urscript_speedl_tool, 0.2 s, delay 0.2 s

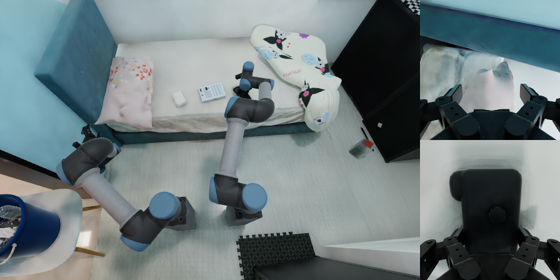R 249 1213 1044, 0 100 1, 91 0 42, 71. L -819 1134 676, -14 26 96, -29 -93 21, 85. Camera 1231, -1 89 46, 100 1 0

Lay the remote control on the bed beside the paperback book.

speedl(in_tool([0.004, 0.004, -0.009, 0.00, 0.00, 0.00]), a=5) # right
rq_move(0) # right
speedl(in_tool([0.000, 0.000, 0.000, 0.00, 0.00, 0.00]), a=5) # left
rq_move(0) # left
